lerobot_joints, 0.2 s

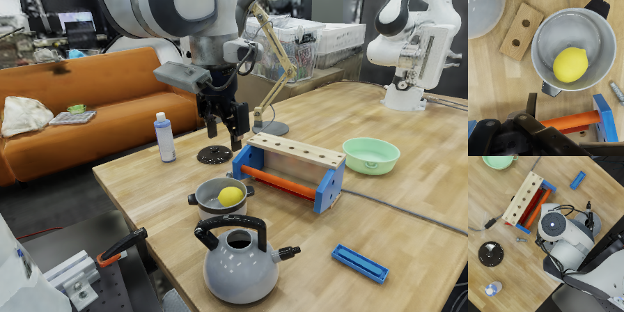R joints 6 -5 12 -151 4 148 8, 412 127 189, 3 1 -100, -11 99 1, 81. Camera 160 -338 448, 44 75 -48, 85 -53 -5
{"j1.pos": 5.6, "j2.pos": -5.1, "j3.pos": 12.0, "j4.pos": -151.5, "j5.pos": 3.6, "j6.pos": 148.2, "j7.pos": 7.7, "grip.pos": 93}

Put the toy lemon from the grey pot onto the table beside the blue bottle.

{"j1.pos": 5.6, "j2.pos": 1.7, "j3.pos": 12.4, "j4.pos": -149.8, "j5.pos": 0.8, "j6.pos": 152.2, "j7.pos": 9.1, "grip.pos": 93}
